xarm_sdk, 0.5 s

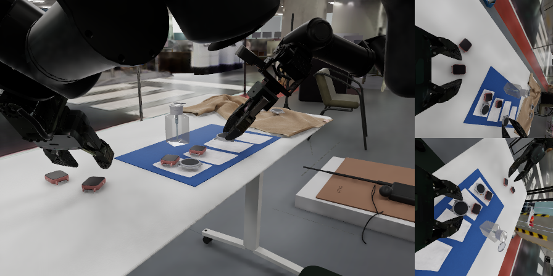R 382 -8 57, 51 40 -76, 64 -77 2, 51. L 499 331 48, 33 -54 -77, -85 -53 0, 59. Camera -59 667 306, 57 -76 -30, -80 -60 0
right.set_servo_cartesian([381.7, -8.1, 57.0, 178.1, -40.7, 41.1])
right.set_gripper_position(455)
left.set_servo_cartesian([499.3, 331.2, 48.5, -179.9, -39.3, -58.3])
left.set_gripper_position(534)

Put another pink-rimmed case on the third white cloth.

right.set_servo_cartesian([381.0, 22.0, 21.9, 178.5, -40.4, 42.8])
right.set_gripper_position(363)
left.set_servo_cartesian([500.8, 329.0, 51.1, -179.8, -39.7, -58.6])
left.set_gripper_position(538)
